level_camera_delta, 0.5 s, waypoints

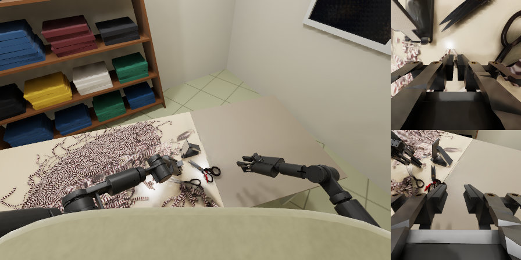R 226 767 424, -48 70 53, 74 1 67, 31. L -109 914 459, 20 92 35, 39 25 -89, 6. Base. Camera 943, -1 77 64, 100 2 0

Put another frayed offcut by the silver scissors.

R500500500500500500501 L505501500500500499519 B500500500
